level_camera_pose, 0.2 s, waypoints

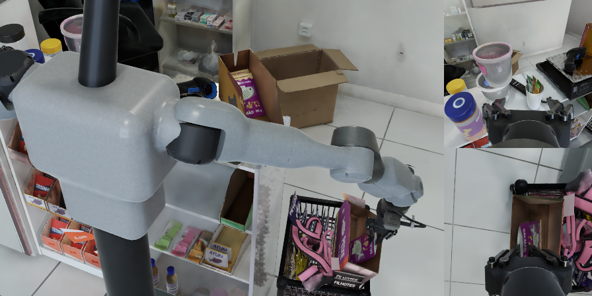R 464 1324 1128, -3 98 22, -98 -7 20, 16. L -526 854 1390, 61 57 56, 66 2 -75, 89. Camera 1094, 0 64 77, 100 0 0
R616831532497598522402493520016 L368713598561557556566502425089

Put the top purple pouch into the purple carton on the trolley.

R614837533496597522402492520001
